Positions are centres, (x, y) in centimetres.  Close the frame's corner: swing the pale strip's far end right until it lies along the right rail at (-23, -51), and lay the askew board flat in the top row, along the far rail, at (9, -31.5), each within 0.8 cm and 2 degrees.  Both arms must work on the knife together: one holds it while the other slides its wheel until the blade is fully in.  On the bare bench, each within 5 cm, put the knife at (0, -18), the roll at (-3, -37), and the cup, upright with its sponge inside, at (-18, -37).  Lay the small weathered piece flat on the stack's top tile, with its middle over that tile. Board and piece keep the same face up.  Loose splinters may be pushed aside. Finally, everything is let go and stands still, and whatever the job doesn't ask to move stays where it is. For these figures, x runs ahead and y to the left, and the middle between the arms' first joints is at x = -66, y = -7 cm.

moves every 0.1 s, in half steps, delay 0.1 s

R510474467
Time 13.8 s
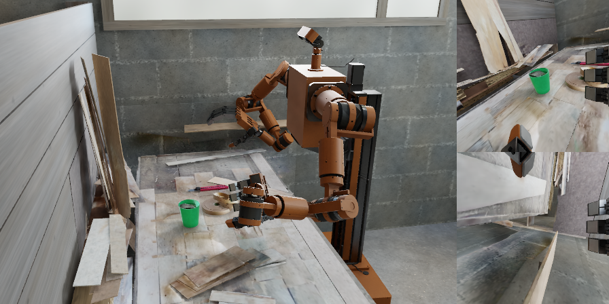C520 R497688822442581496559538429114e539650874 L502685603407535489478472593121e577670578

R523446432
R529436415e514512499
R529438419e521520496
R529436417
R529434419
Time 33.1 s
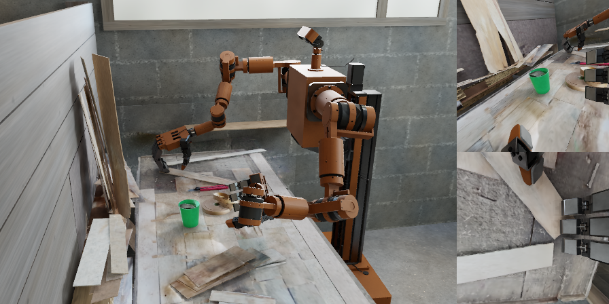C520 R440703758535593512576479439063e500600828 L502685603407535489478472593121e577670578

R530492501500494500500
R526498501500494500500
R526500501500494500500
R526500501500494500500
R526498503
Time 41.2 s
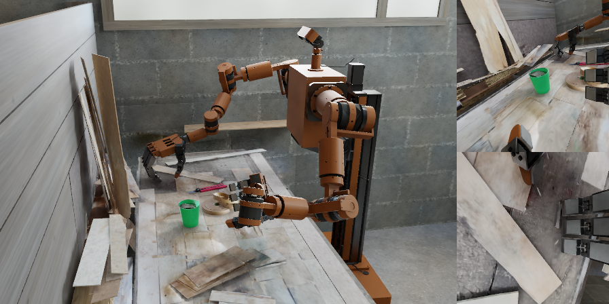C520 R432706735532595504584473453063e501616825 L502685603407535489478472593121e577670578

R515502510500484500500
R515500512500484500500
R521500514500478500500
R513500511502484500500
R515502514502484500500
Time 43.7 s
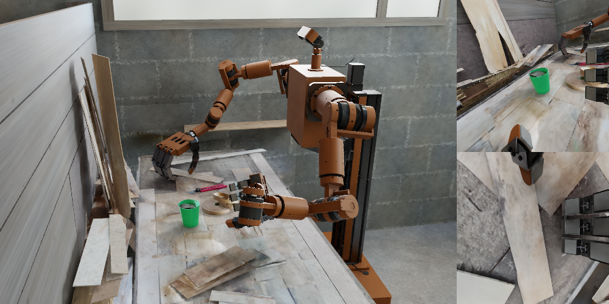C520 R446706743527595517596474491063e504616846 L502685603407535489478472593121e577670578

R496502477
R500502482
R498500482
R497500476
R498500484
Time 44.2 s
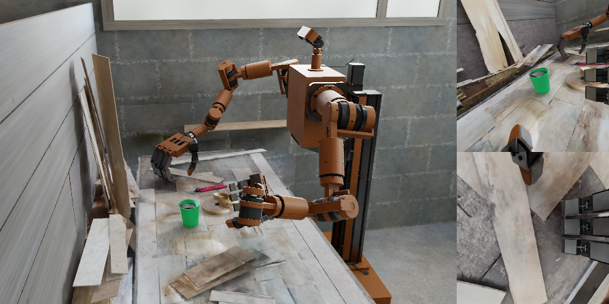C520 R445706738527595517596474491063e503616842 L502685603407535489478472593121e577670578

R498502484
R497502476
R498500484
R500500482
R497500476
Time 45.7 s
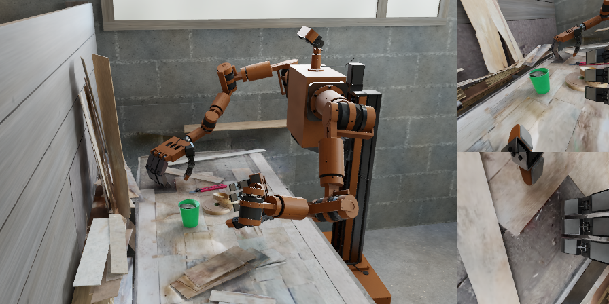C520 R442706723527595517596474491063e501617827 L502685603407535489478472593121e577670578

R500502484
R496500477
R498500484
R500500482
R497502476
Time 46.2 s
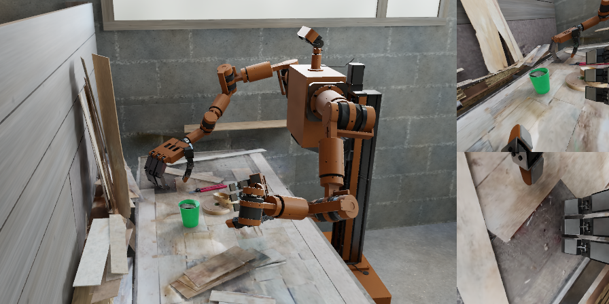C520 R441706718527595517596474491063e501618822 L502685603407535489478472593121e577670578

R498502484
R500500482
R497500476
R500502482
R500500482
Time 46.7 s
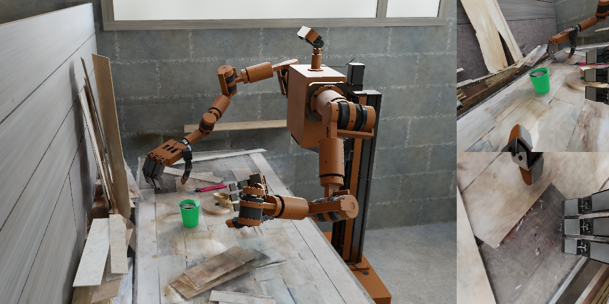C520 R440706713527595517596474491063e501619817 L502685603407535489478472593121e577670578

R497500476
R498502484
R500502482
R498500478
R500500482
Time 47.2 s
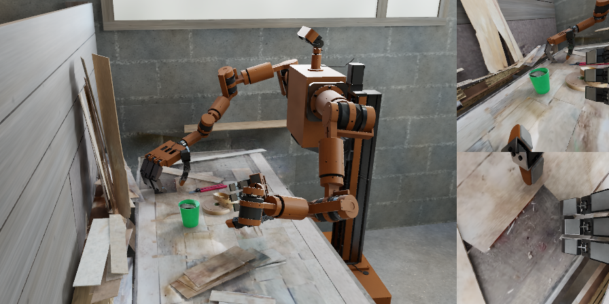C520 R438706709527595517596474490063e502619813 L502685603407535489478472593121e577670578

R508462501
R516422516
R509446513
R500482504
hold
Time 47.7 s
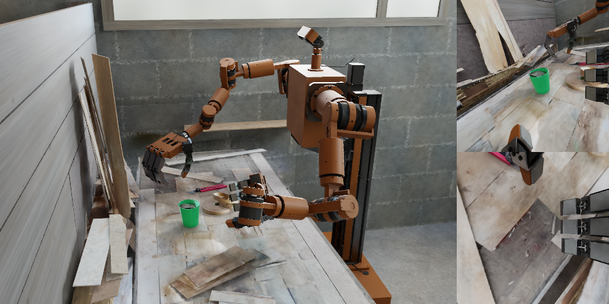C520 R441696708528595517596474491063e500609813 L502685603407535489478472593121e577670578

hold
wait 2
R506500499e500500502
R525498495500502502500e499504508
R547498491500504504500e500508516
R565498497502506504500e500510522
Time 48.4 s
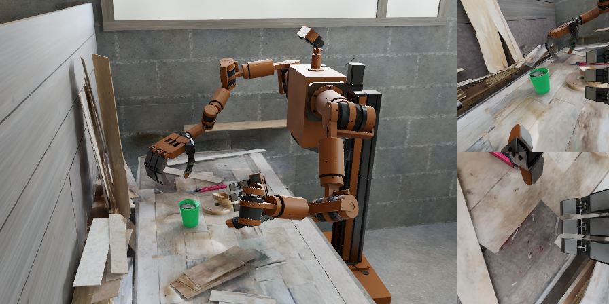C520 R445697708526595518596475491063e500610815 L502685603407535489478472593121e577670578

R582498509506508503500e499512526
R588498521510508501500e501512528
R589500533516506500500e501512526
R588498539516504498500e501510524
R570498540514502497500e502508520
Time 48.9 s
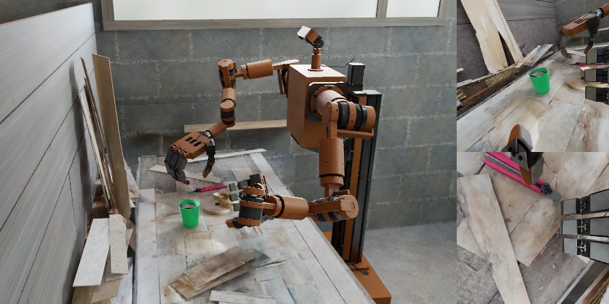C520 R467696713525593526596479483063e500612821 L502685603407535489478472593121e577670578

R541500526510502499500e501506512
R517500508e500502502
hold
hold
hold
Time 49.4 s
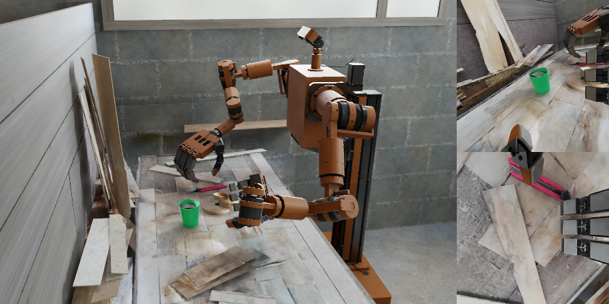C520 R475696717526591531596479481063e500614823 L502685603407535489478472593121e577670578

hold
R500512498
R502524496
R503528494
R503528494
R504526496
R502520498
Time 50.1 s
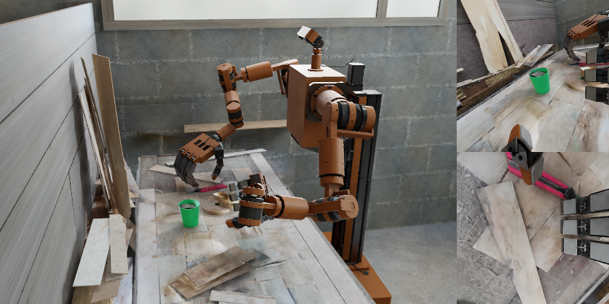C520 R475702717526591531596479480063e501618822 L502685603407535489478472593121e577670578

R505508486
R508502477
R511500475
R513500475
R513500473
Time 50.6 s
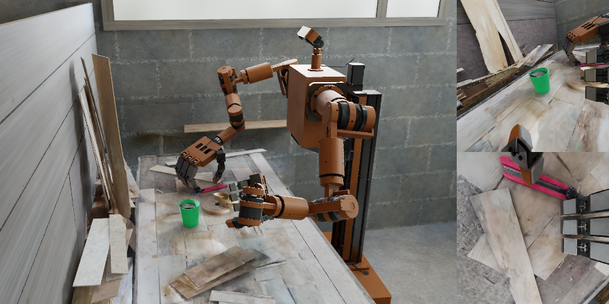C520 R476704713526591531596479481063e502621818 L502685603407535489478472593121e577670578

R510500477
R512500477
R516500478
R516500478
R516500480
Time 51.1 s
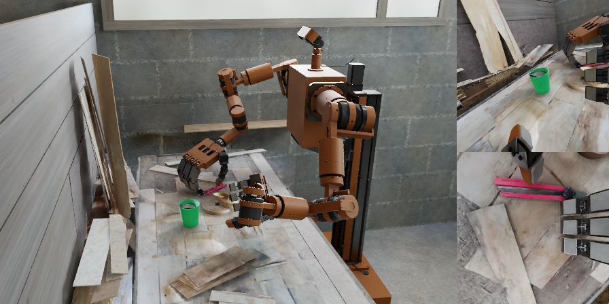C520 R480704706526591531596479481063e503622812 L502685603407535489478472593121e577670578

R516500482
R518500482
R511500489
R496458500
R485416506
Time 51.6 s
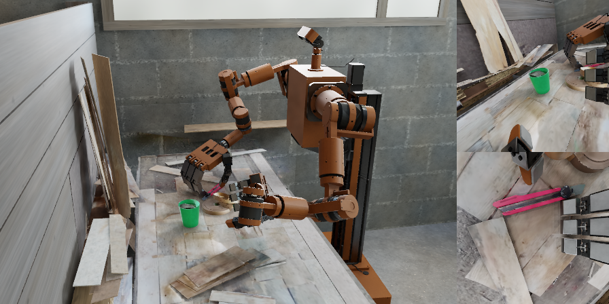C520 R484703703527591531596479481063e503623809 L502685603407535489478472593121e577670578

R490442503
R496484504
hold
hold
hold
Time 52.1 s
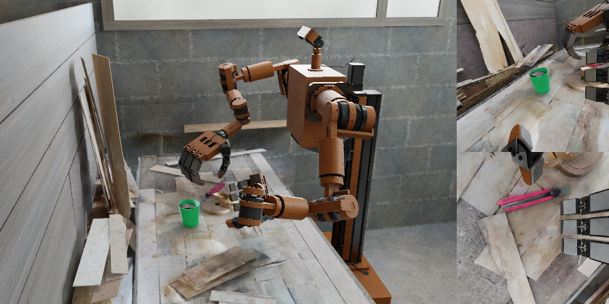C520 R482693703526592531596479481063e502615810 L502685603407535489478472593121e577670578

hold
R498500504e500496504
R492504515500498504500e497490512
R489510531497498508500e494484521
R485512545497496512500e493478531
R486512561497494514500e492470539
R490514571495490512500e493464548
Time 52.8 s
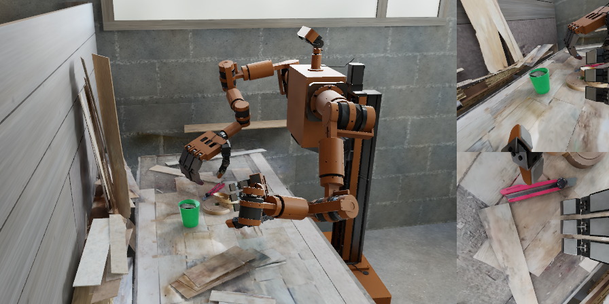C520 R480696710521593529597484484063e501612815 L502685603407535489478472593121e577670578

R500516578495488510500e495460550
R513514584493486505500e497458552
R527514587494484499500e500456554
R539512591494484497500e503456553
R549510590495486493500e505458549
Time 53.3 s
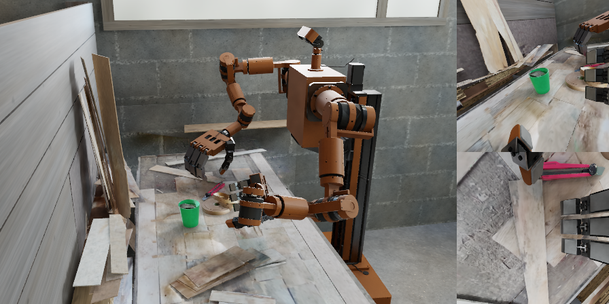C520 R484700731514596525599486497063e500601828 L502685603407535489478472593121e577670578

R555508586495486487500e507458545
R557504574495488485500e508462539
R552500562497490488500e509470533
R541498547499492490500e507478525
R525498529499496494500e505486515
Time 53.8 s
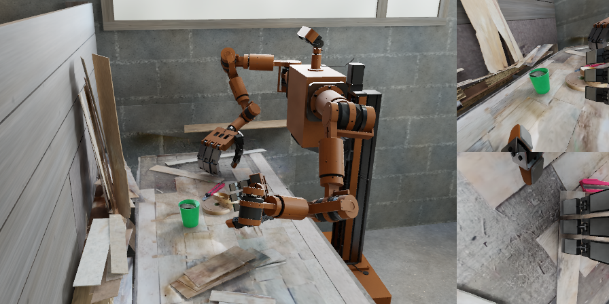C520 R499702751523595522596475508063e501592839 L502685603407535489478472593121e577670578

R509498511e501496506
hold
hold
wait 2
R498508500
R500516500
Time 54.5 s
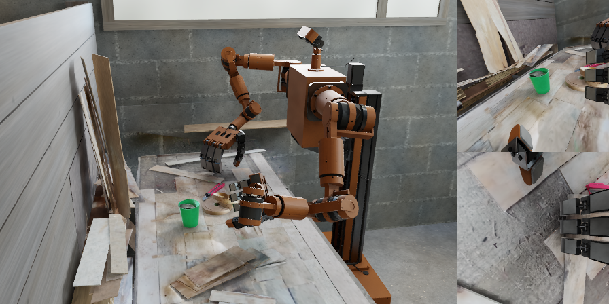C520 R501702753524594522596473509063e502591840 L502685603407535489478472593121e577670578

R500520498
R500520498
R497510492
R492502483
R490502479500504500500
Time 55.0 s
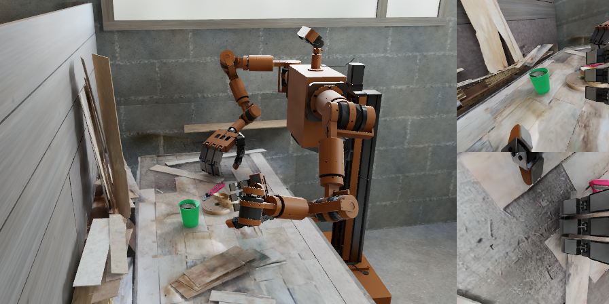C520 R500705753524595522596473509063e501595839 L502685603407535489478472593121e577670578

R490502479
R488500481500506500500e495500473
R488500481500508500500e495500471
R488500481500508500500
R488502481500508500500
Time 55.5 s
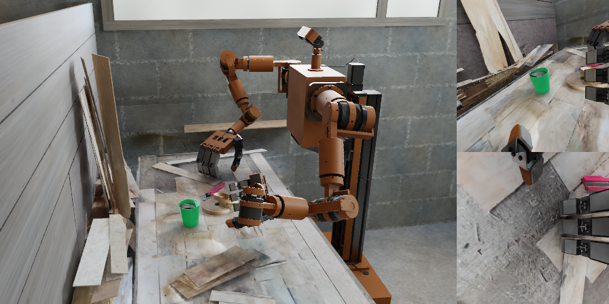C520 R497705747526594521596473504063e500595834 L502685603407535489478472593121e577670578

R486502480502508500500
R486502480502508500500
R486500480500508500500
R488500481500506500500
R488502481500506500500
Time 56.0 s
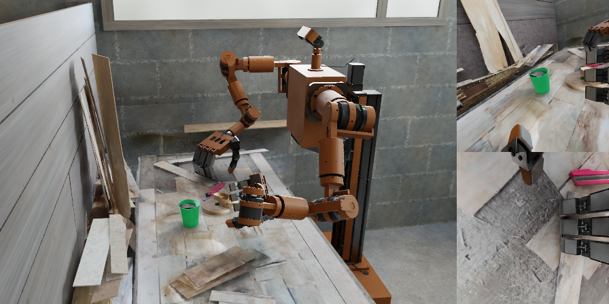C520 R493705742527594519596473497063e500597829 L502685603407535489478472593121e577670578

R486502482500508500500
R486502482500508500500
R486502482500508500500
R486502482500508500500
R486502482500506500500
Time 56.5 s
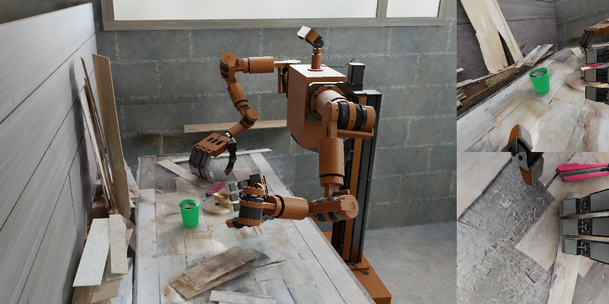C520 R489705737528595516596473490063e499598824 L502685603407535489478472593121e577670578

R486502482500506500500
R486504484500508498500
R486502484500508498500
R484502482500508500500
R484502484500506500500
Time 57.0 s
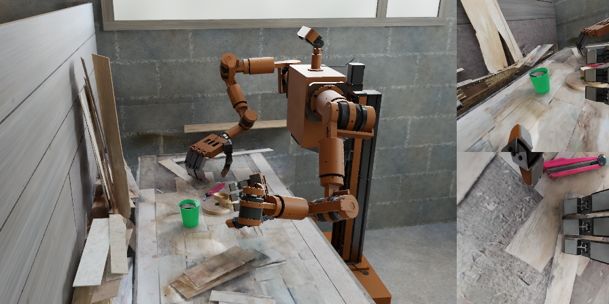C520 R485705732529595514595473484063e499600820 L502685603407535489478472593121e577670578

R486502484500506500500
R486502484500508500500
R484502484502508500500
R483502486502506500500
R483502486500506500500
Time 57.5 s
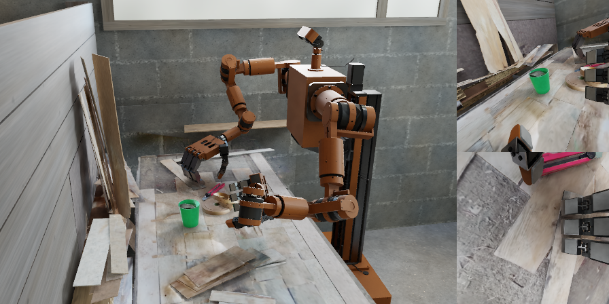C520 R480706728530595512594473478063e500602816 L502685603407535489478472593121e577670578

R483502486500508500500
R483502486500508500500
R482502484500508498500
R481502486500506498500
R481502486500506500500e500518500
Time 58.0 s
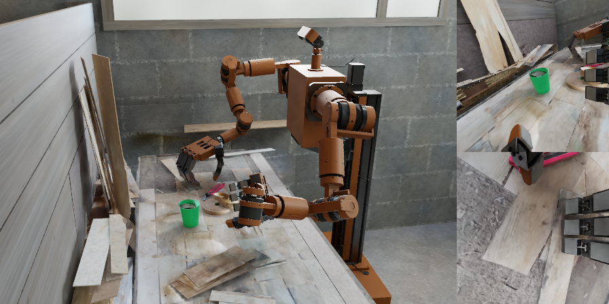C520 R475706724531594510592473471063e500603813 L502685603407535489478472593121e577670578

R483502488500508500500e500522500
R486502484500508498500
R481502486500508500500
R481502490500506500500
R483502490502506500500
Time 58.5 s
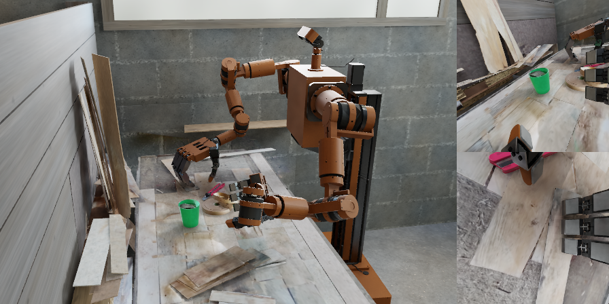C520 R470706720532595508590473465063e500607811 L502685603407535489478472593121e577670578

R481502488502508500500e502522500
R481502488500508500500e502528504
R483502488498508498500
R481502488500506498500
R479502490500506500500
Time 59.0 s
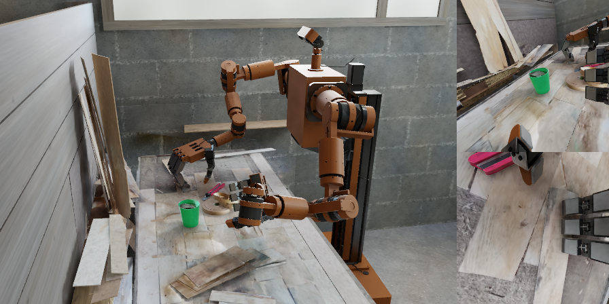C520 R465706717533594506587472459063e501611809 L502685603407535489478472593121e577670578

R481502490500508500500
R481502490500508500500e504524498
R481502490500506500500e504526500
R490504495
R490502495500504500500
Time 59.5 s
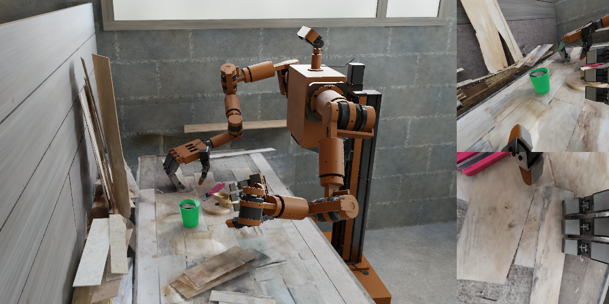C520 R460706714532595504585473455063e502615807 L502685603407535489478472593121e577670578

R486502495502506500500
R488502495
R500472500e496498516
R510442503e493478527
R506460503
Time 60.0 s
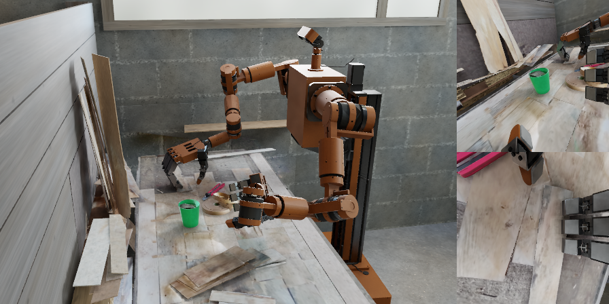C520 R459703714533594505584473452063e502615807 L502685603407535489478472593121e577670578

R500488502
hold
hold
hold
R487502525e496494516
R460508592506500505500e490472557
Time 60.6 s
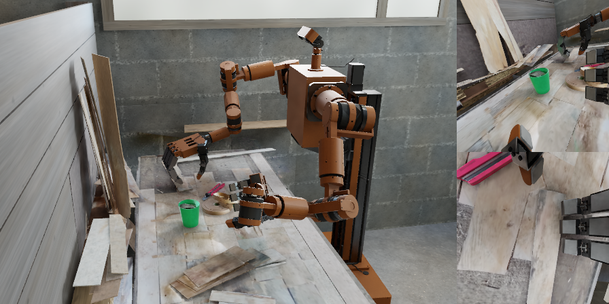C520 R459699714533594504584473452063e501611811 L502685603407535489478472593121e577670578

R440512667513500507500e490448599
R440514711517502506500e495436622
R461512701514506501500e506440613
R483506639508504499500e510458577
R494500558e507482533
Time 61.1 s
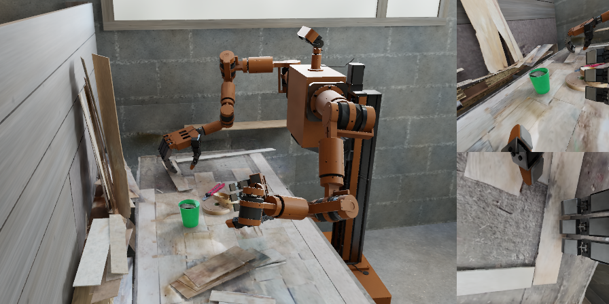C520 R447703758530594513583481448063e500600833 L502685603407535489478472593121e577670578

R499498510
hold
hold
hold
R500508500e500506498
R500526500e498520496
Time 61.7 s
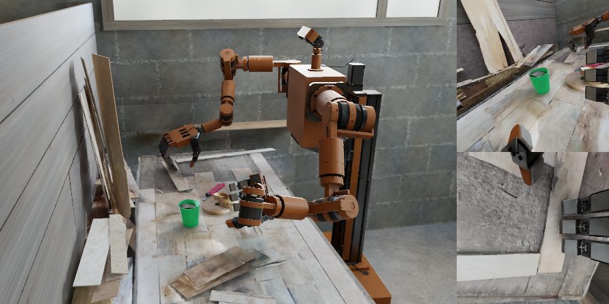C520 R447703762531594514583481447063e501598837 L502685603407535489478472593121e577670578

R500530500e499524494
R502516500e498512498
R502504500
R502502500
hold
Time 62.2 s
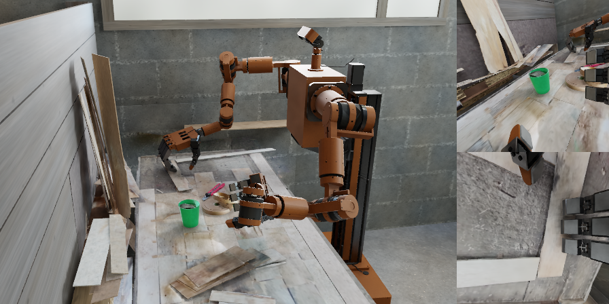C520 R446706761530595514583482448063e501601836 L502685603407535489478472593121e577670578

hold
R497502510
R492502519
R490502521
R490500523
R489502527
R489502527
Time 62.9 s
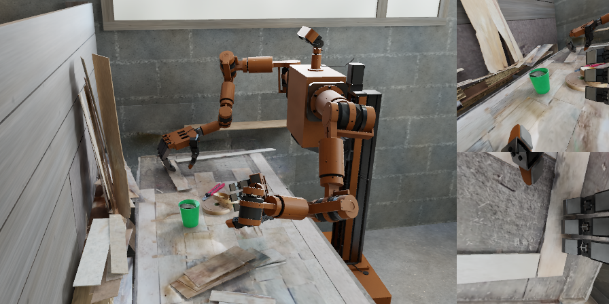C520 R445706764530594513583480448063e501600839 L502685603407535489478472593121e577670578

R489502525
R489500525
R489500525
R489502527
R489502525
